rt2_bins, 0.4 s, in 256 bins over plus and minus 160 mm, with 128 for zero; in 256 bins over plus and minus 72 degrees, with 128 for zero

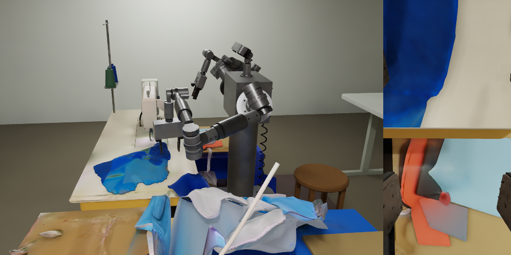R 170 -531 356, 35 0 -94, 0 -100 0, 61. L 373 189 279, -1 -17 -99, -99 -15 3, 78. Camera 429 1714 951, -10 -93 -34, -99 11 0

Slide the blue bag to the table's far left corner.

0 128 128 128 128 128 128 58 129 102 123 145 128 128 0
